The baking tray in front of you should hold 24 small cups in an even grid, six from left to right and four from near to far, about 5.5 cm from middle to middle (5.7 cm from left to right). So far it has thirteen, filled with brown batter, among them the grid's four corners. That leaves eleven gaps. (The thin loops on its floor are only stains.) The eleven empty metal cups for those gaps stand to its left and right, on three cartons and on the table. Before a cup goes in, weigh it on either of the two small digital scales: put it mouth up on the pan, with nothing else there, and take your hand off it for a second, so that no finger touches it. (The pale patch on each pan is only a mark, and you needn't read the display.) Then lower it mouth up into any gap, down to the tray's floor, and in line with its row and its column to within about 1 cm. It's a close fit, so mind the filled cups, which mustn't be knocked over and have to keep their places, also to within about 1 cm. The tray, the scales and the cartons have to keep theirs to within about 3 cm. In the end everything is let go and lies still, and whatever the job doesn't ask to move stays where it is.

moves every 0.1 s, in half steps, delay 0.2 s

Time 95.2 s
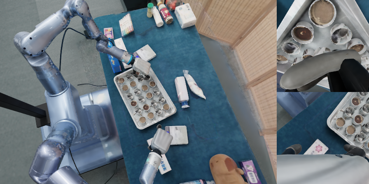C572 R519728259466593516542500591094e480629201 L502752351488591460596500471038e432652391

R501498496
hold
hold
hold
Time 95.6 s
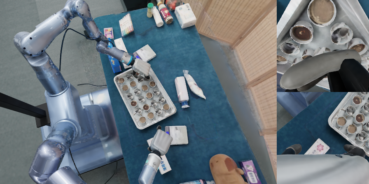C572 R519728258467593516543500590094e479629201 L502752350488591460596500471038e433653391

hold
hold
hold
L499512502
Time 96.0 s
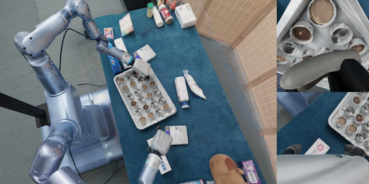C572 R519728257467593516543500590094e479629201 L502753350488591460596500471038e433654391

L501526503
L499532504
L499532502
L497524501
L496518499
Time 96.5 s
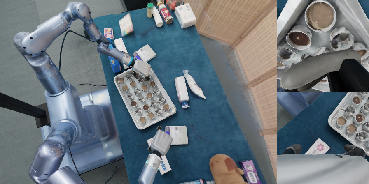C572 R519728257467593516543500590094e479629200 L502757351488591460596499471038e433657390

L497510501499500502521
L497506501500500500521
L497502501502500501511
hold
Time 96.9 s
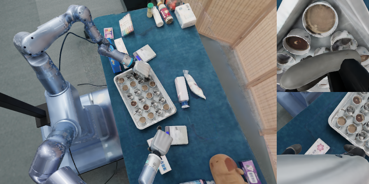C572 R519728257467593516543500590094e479629200 L502760350488591460596499471042e433660390

L500484500
L499470502
L486450514500502500500
L474438525500504500500
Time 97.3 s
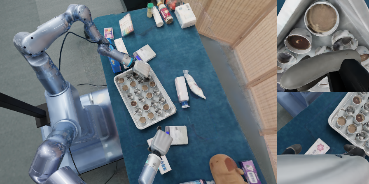C572 R519728257467593516543500590094e479629200 L502758351488591460596500471047e432658391

L460432545503508499500
L449430552504510499500
L443432562507510498540
L441434562507510498540
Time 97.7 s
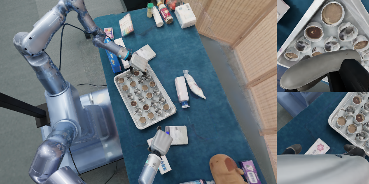C572 R519728257467593516543500590094e479629200 L496746356487591460594499467047e427646395

L438440565507510498531
L441442564507510498514
L459464547507508498508
L480484527505504498500
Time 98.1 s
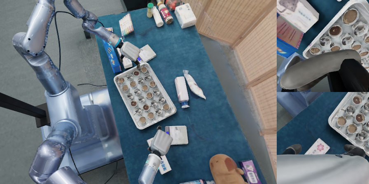C572 R519728257467593516543500590094e479629200 L484733367485592463592500461090e416632399

L489492513
L490494511
L491494512500502500500
L490494511
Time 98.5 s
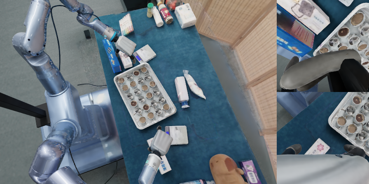C572 R519728257467593516543500590094e479629200 L479729372484593466591500458093e412627399

L493496512
L498496506
hold
hold
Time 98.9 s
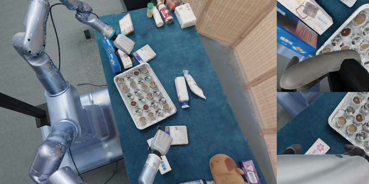C572 R519728257467593516543500590094e479629200 L478728373484592466590500457093e411626399

hold
hold
hold
hold
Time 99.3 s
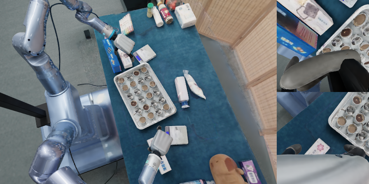C572 R519728257467593516543500590094e479629200 L478728374484593466590500457093e411626399

hold
hold
hold
hold
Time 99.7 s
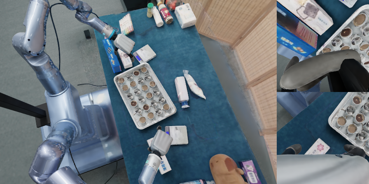C572 R519728257467593516543500590094e479629200 L478728374484593466590500457093e411626399

hold
hold
hold
hold
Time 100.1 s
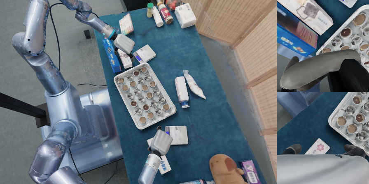C572 R519728257467593516543500590094e479629200 L478728374484593466590500457093e411626399

done
